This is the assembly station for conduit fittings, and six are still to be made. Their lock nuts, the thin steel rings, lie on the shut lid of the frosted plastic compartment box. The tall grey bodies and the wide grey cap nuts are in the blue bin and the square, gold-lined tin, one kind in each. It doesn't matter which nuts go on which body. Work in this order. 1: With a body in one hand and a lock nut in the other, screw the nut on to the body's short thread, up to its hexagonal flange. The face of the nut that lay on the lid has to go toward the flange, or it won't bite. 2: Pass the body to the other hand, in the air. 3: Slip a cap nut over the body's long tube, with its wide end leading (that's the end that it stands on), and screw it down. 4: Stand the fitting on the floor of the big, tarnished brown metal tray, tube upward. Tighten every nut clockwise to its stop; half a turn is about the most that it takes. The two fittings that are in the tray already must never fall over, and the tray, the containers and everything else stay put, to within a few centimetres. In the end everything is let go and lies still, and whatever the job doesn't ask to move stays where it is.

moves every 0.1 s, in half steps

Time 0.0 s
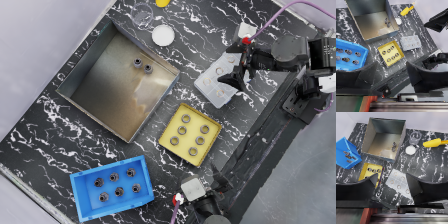C582 R543692310414547521530514594092 L522688238472546584586474543092

R524532507531474472464 L467522499482506512460
R548564514564450446464 L434546499463512525460
R568588519585424425474 L393568498447514529462
R577596521593406413500 L374576498442520526489
R581594522588392408500 L366568496451528519493
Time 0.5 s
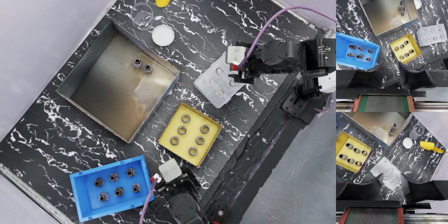C582 R551705313428568516497474597057 L505703236467567567587493549044

R581588522581382408500 L361554495460534515500
R581578521567374409500 L357548494474540512500
R580572519553368410500 L354544497484544512500
R577570515536368414500 L349544496497546513500
R577570513524370415500 L346546498506548515500
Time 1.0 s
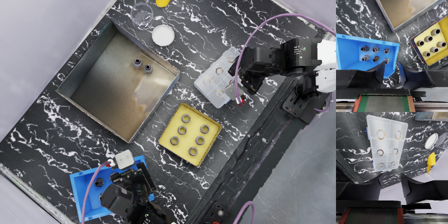C582 R565722317469595508421469554057 L477721231479582553592499538044

R565568508508386426500 L352544497514542517500
R559568505497400433500 L358542498519536518500
R539568501494438456500 L402538504518522516500
R524570499494470475500 L441532511516512515500
R523560493495488487500 L479520517512508509500
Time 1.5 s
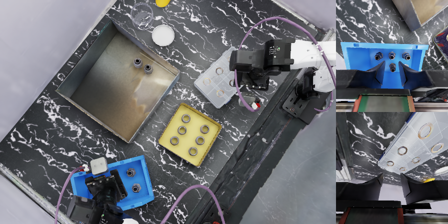C582 R573735319498600503401498514057 L457735227483581556596500529044

R517544492494496491500 L501520514509508504500
R511524493495496495500 L507512513508506500500
R509514494495498495500 L505506513508506500500
R509508494495498495500 L503498514508506500500
R511506493495498495500 L501494512508506500500
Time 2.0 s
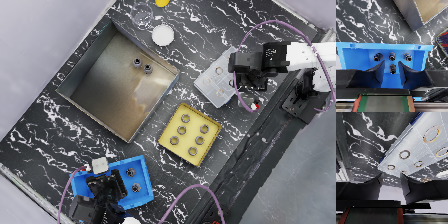C582 R573739319498600503401498513057 L457737227482580557596501529044

R513508493494498493500 L503496512508506498500
R513508493494498493500 L505496511508506498500
R511506493494498493500 L503496512506506499500
R509504496 L502494508504504501500
R508502498 L499494504
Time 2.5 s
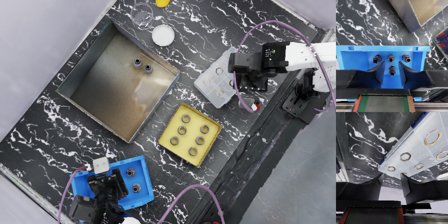C582 R573740318499600501401499512057 L458737228484579560596499526044

R508500498 L498496502
R506500499 L498496500
R506500499 L498496500
hold
hold
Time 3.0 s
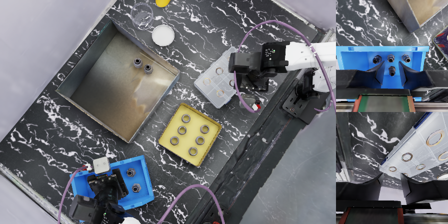C582 R574740318501600500401501512057 L458737229485579560597499526044

L498496498
L498498498
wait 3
R496502501500506502500 L495502495498498498500
R492504500500512502500 L492508492496496499500
R490506500501510504500 L488514494
R488510501501508504500 L485520497498496502500
R486512501501506506500 L484534500
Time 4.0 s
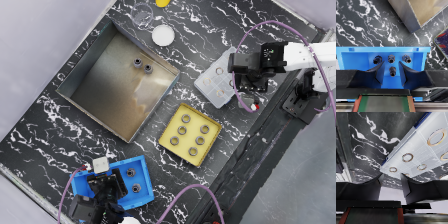C582 R574741318502600500401502514057 L457738229484578560597500526044

R486516501501504506500 L485544499
R488520501501504506500 L495556497
R488520501 L503564493495496495500
R490516500501502504500 L508558492494498493500
R492512502 L510550491494498493500
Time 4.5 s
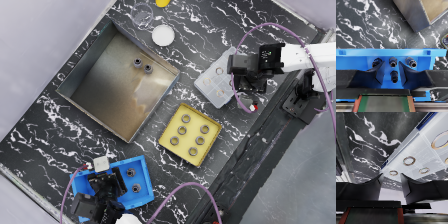C582 R575744318502600500401502515057 L456745229483578560597501526044

R490508500 L510536491494496493500
R492506500 L510528491495496495500
R492506500 L508522492495496495500
R494506501 L508522490495496495500
R494506501 L508520490495496495500
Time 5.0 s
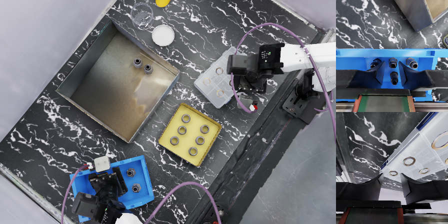C582 R575744318502600500401502515057 L456746229483578560597501526044

R494506501 L508522490495496495500
R494506499 L508520490495496495500
R494506499 L505514493497498495500
R494506499 L501506496
R494506501
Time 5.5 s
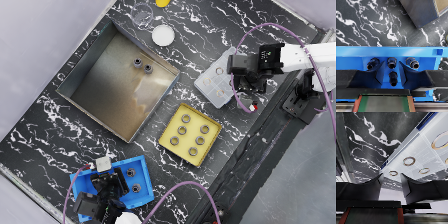C582 R575744318502600500401502515057 L457749228485580559596499527044

R494506501
R494504501 L500496502
R494504501 L500496502
R494506501 L500496500
R494506501 L500496500
R494506499
R494506499 L498496502
R494506499 L498496502
R494506501 L498496502
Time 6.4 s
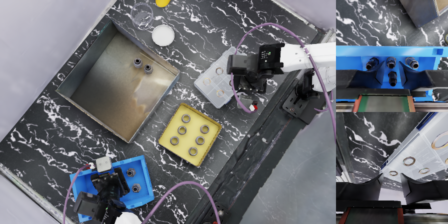C582 R575744318502600500401502515057 L458749228485580558596498527044

R494504501 L497496503
R494506501 L496496501
R494506501 L496494501
R494506501 L496496501
R494504501
R494506499
R494506499
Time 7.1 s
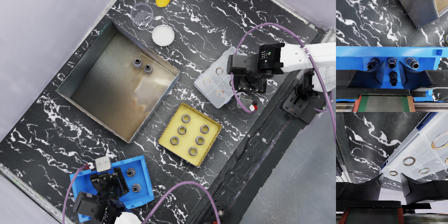C582 R575744318502600500401502515057 L457749228485580558596499527044

R494506499500502502486
R494506501500502502486
R496504501500502502489
R502504500
R504504499
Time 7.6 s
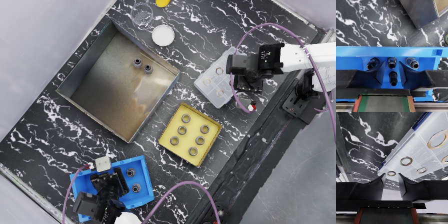C582 R573744318500600500401500516043 L457749228485580558596499527044

R504504499
R504504501
R504504501502502498492
R504504501502502498492
R504504499502500498494
R504504501
R504504501
R504504501
R506504499500500498492
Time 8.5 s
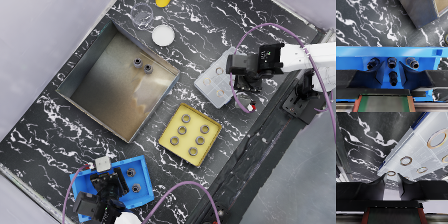C582 R573744319500600501401499516035 L457749228485580558596499527044

R506504499500500498492
R506504499500500498494
R506504499
R506504499
R506504499
R506504499499500496492
R506504499499500496492
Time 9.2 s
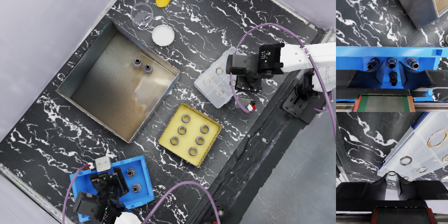C582 R573744319499600501401499517026 L457749228485580559596498527044

R506504499500500498494
R504504499500500498495
R504504499500500498495
R506504499500500498495
R506504499499500496475
R506504499
R506504499
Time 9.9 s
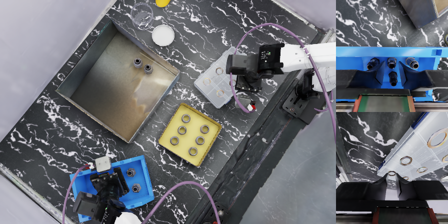C582 R573744319499600501401499517025 L457749228485580559596498527044

R504504499
R504504499
R504504499
R504504499
R504504499
R504504499
R504504499
R503504497
R503504497
R504504499
R504504499 L500500500500500500460
R504504499 L500500500500500500460
R504504499 L500500502500500500468
R504504499 L512516497495500497474
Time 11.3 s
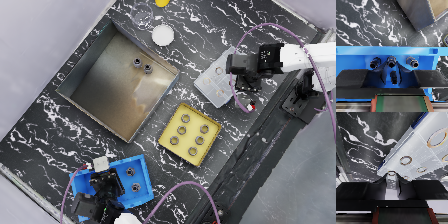C582 R573744319499600501401499517025 L456747229484578560596499527026

R504504499 L509516496495500497474
R503504497 L509512496496500499474
R516488496498500492490 L517500492494500493490
R528474496497500488490 L524488490493500489490
R520446499500498490490 L529456491496496484490
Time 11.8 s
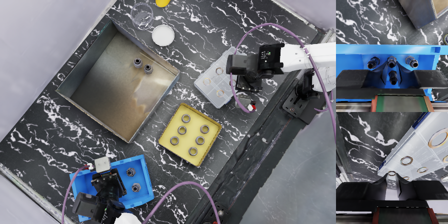C582 R574744319502600501401502517025 L458748228486580559596497527026

R509418504503498495490 L534428494499492480490
R455398482516472523490 L570398509506478455490
R409390459526448550490 L598372527516464437490
R391390420536428568490 L633360543521454413490
R377388403539420579490 L660362554521450397490
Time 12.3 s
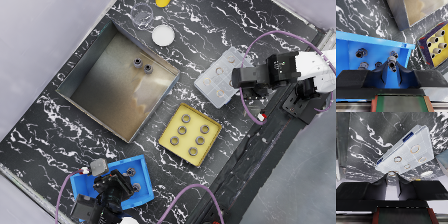C582 R569733311491599506400491497025 L468736228498581559588473539026

R374382389537424588490 L674366561516450381490
R381382384535430590490 L677366564510450373490
R394378379529440592490 L675364565498452367490
R401370373524448595490 L669360566489456363490
R411360371516460597490 L662360561477462366490
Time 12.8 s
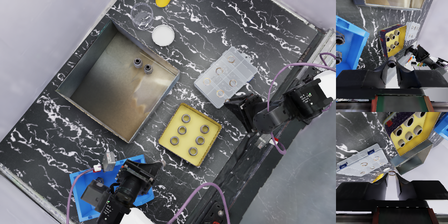C582 R552718283442581503432453444025 L498716240537567564532426559026

R421352368510468596490 L653366559469468365490
R434348374503478594490 L635384553462476379490
R445352377498484589490 L620402548461484392490
R454374389492492574490 L581432533474492432490
R462390396490494562490 L550454521492498465490
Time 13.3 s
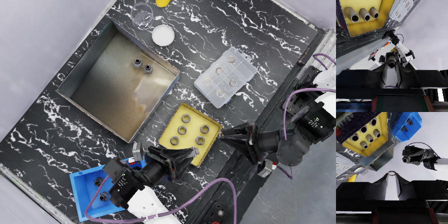C582 R544704259416553490467435431025 L520704249565551556486435575026

R455418430487500542490 L523466511501498485490
R447434457486504528490 L513472505505498493490
R445432484485508522490 L509474504505498493490
R447426494484510520490 L509474504505498495490
R462426496486508520490 L511474504507498494490
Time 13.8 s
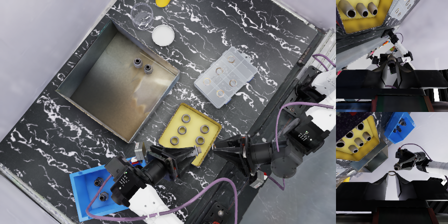C582 R538704250412546489474433430025 L522703249567549556482438576026

R473430492486506520490 L511474504507500494490
R480434492488504517490 L509476504507500496490
R482436492488504517490 L508480500
R482436494488504517490 L506484499
R482436494488504517490 L504488499
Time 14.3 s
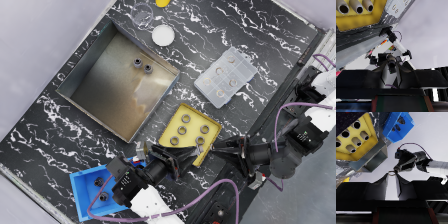C582 R537702249411545488475432432025 L523700250568546557481436574026

R485440495489504517490 L500494500
R490458500492504512490
R495478505497504507490
R498492509 L498504500
R499496506 L498504500
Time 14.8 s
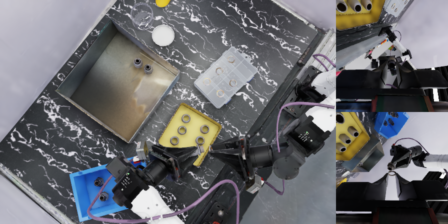C582 R535696248409539487478427435025 L523699250568546558481435574026

R501498504 L498504500
L498504500
L498504500
L498504500
L498504500
L498504500
L498504500
L498504500
L498504500
L498504500
L498504500
hold
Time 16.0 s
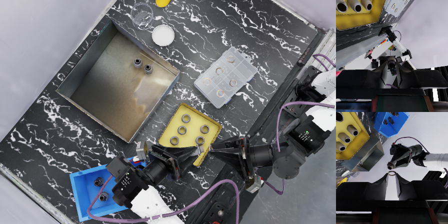C582 R535695249408538488478427435025 L523699250568546558481436574026

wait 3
R498500500505500505490
R494498501510498510490
R493508506512500509490
R496524509514500507490
R498530511513502501490
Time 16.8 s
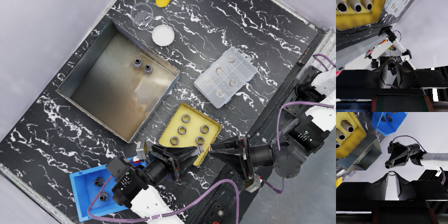C582 R534694249407535488482429432025 L523700250568546557481436574026

R498528511510502500490
R496522509506502499490
R496522509
R498522509
R497524507
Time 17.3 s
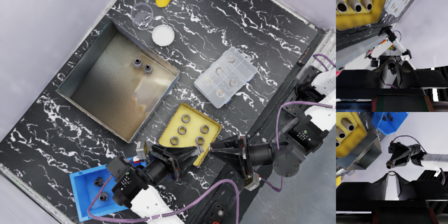C582 R534695249407534489483430431025 L523700250568546557481436574026

R499522504
R499516504
R498512500
R498510500
R498506498
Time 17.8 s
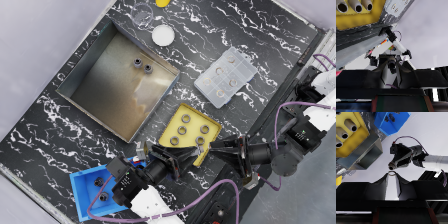C582 R534697250407535490482431430025 L523700250568546557481436574026

R500504500
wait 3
R498500498
R496502499498500502490
R487502497
R480502494
R478500495
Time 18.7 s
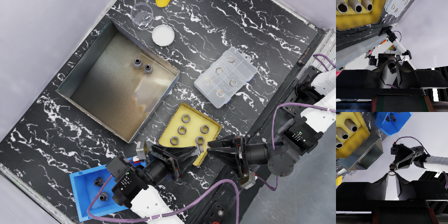C582 R533698250407535491481431430025 L523700250568546557481436574026

R482496492
R487488489495498503490
R491482486493496504490
R493480485493496504490
R493480487493496504490
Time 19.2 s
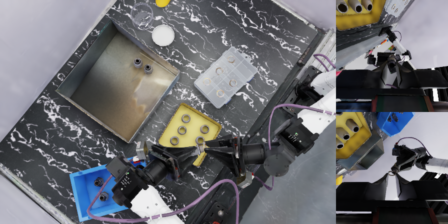C582 R531700251407536492480432429025 L523700250568546557481436574026

R493480487495496503490
R493480487495496503490
R495482489494496501490
R495484489494496501490
R498490492
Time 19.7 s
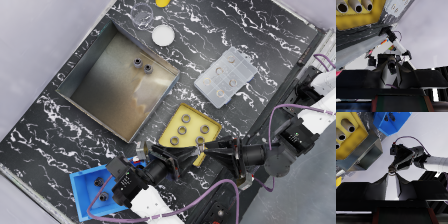C582 R531698249407534490482431430025 L523700250568546557481436574026

R499498496
hold
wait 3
R498502500
R495502497
R495502497
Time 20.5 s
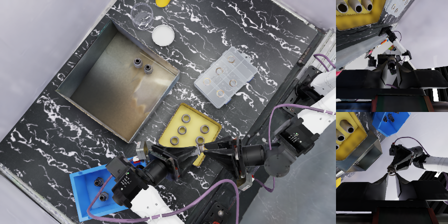C582 R530698249407534489482430431025 L523700250568546557481436574026

R495502497
R496504501496504499490
R497506503489506498490
R497510505474512496490
R497514507464516494490
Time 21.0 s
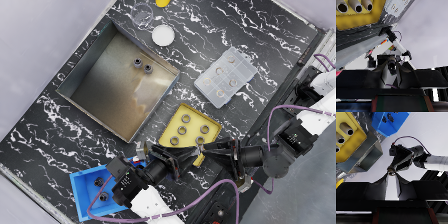C582 R529698249407534490480426435025 L523700250568546557481436574026

R500514508455518494490
R502516510455518494490
R503518512457518493490
R505520511462516494490
R504520509468514495490
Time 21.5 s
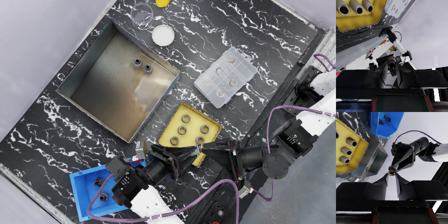C582 R529699249406534489474414456025 L522700250567547557482435574026

R504518509472512496490 L504496499
R504516507481510496490 L504496499
R501514506489506496490 L504496499
R501512506493504497490 L504496499
R501512506 L504496499
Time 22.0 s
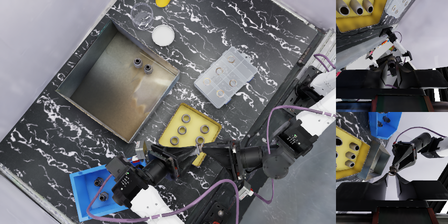C582 R530700250406534489472410465025 L522700250567547557482435574026

R501512506 L504496499
R501512506 L504496499
R501512506 L504496499
R501512506 L504496499
R501512506 L502496500
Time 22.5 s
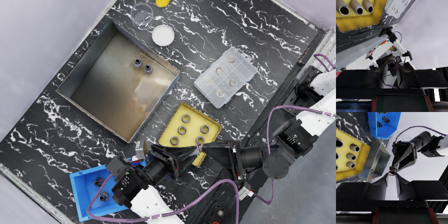C582 R530699250406533489472410468025 L522700250567547557482435574026

R501512506 L502496500
R503512505 L504496499
R503512505 L502496500
R501512506 L502496500
R501512506 L502496500
R500500500500500500490 L502496500
L502496500
L502496500
L502496500
R496504501500500502490 L502496500
R490508502 L502496500
R490508502500496510490 L502496500
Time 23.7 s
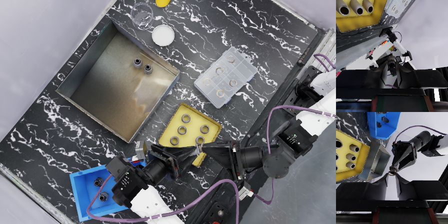C582 R530699250406532489473409469026 L522700250567547557482435574026

R488508501503494514490 L502496500
R490508500505490521490 L504496499
R490506500508488525490 L504496499
R489504498509486531490 L504496499
R487502499511486532490 L504496499
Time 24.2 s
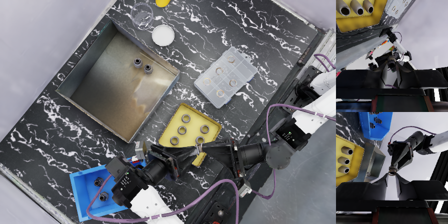C582 R529700250403518483488406468026 L522701250567547557482435574026

R489500498512486534490 L504496499
R491496498512486534490 L504496499
R491494496513488532490 L506494499
R493490495515490529490 L506494499
R493488495515494521490 L506494499
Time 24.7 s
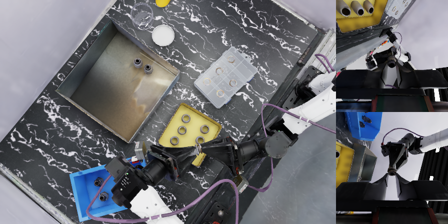C582 R528700249403501476508407463026 L522701250567547557482436574026

R497486497515498513490 L506494499
R500488500512502508490 L502496502
R500490500507502505490
R498490502505502505490
R498490502505502503490
